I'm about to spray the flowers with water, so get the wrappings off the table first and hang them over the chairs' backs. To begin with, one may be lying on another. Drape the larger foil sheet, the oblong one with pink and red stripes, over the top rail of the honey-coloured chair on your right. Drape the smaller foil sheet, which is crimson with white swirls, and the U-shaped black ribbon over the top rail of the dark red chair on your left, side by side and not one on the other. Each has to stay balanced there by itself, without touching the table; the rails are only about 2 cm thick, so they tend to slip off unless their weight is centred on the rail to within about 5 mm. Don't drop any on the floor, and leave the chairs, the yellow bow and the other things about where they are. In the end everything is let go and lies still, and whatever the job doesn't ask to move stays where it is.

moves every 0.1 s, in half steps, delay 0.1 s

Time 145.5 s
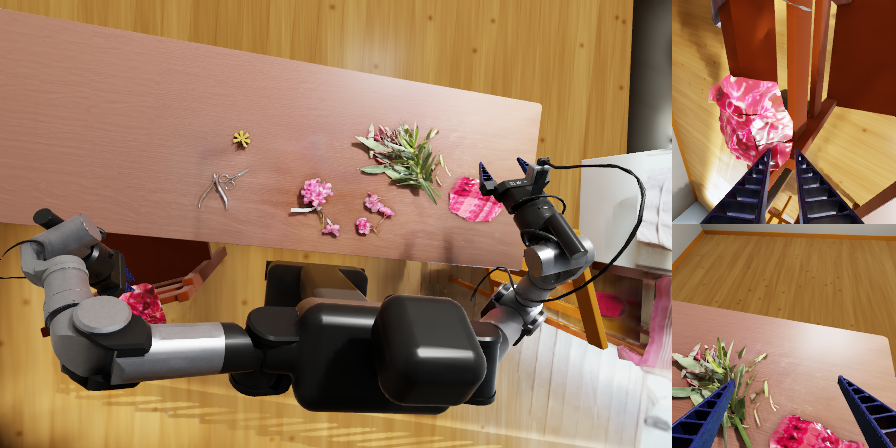C600 R643732274489560579599500514104e658732176 L408774191512586451481551584026e431669191

L498488506
L497476510
L495458518502500500505
L495446520502500500505
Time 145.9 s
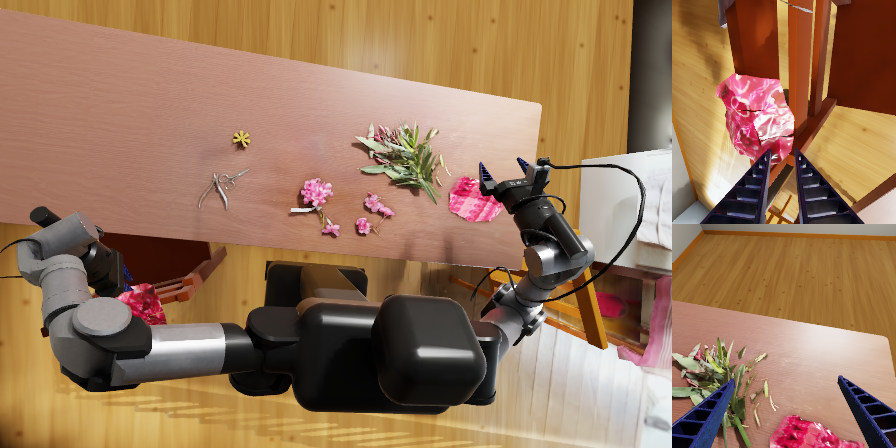C600 R643732274489560579599500514104e658732176 L408770192512586450481551584026e431668191

L494434526502500500511
L494428528500500500508
L492424529500502502512
L494424530502500502508
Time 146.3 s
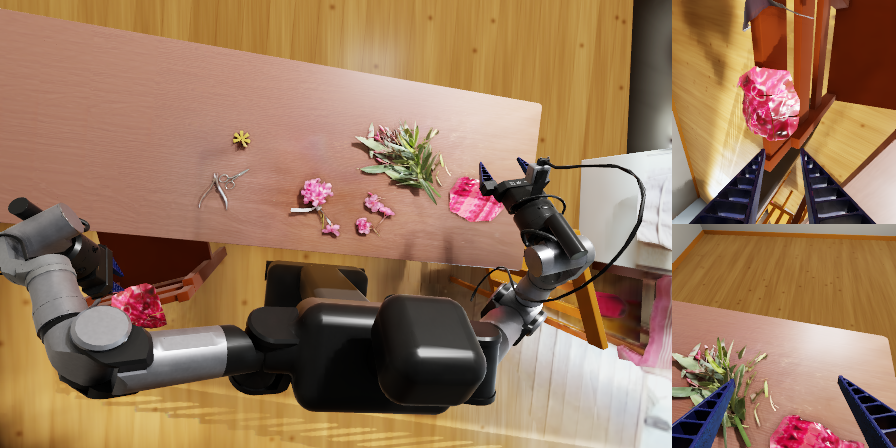C600 R643732274489560579599500514104e658732176 L407757196512586450481551584039e432664189

L497454520502500500505
L497486508
hold
hold
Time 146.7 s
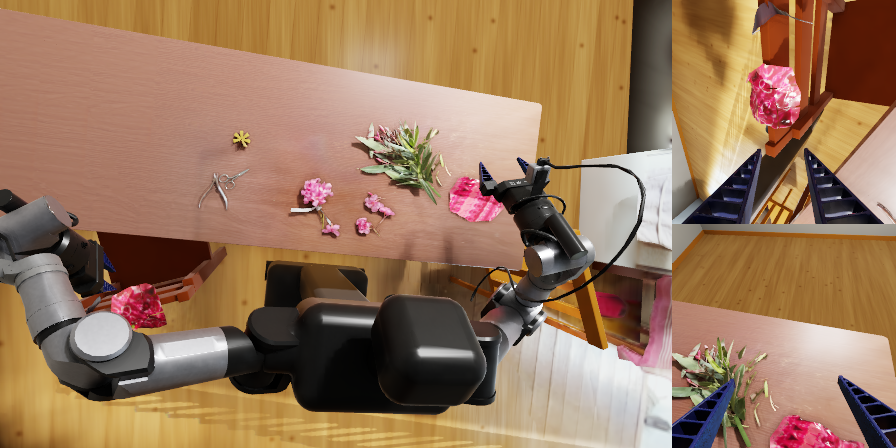C600 R643732274489560579599500514104e658731176 L406749199511586451481551584045e433662188

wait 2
R497518492486506501490
R493536482474510502490
R491542481470510500485e531450516
R491544481468512500490e535440516
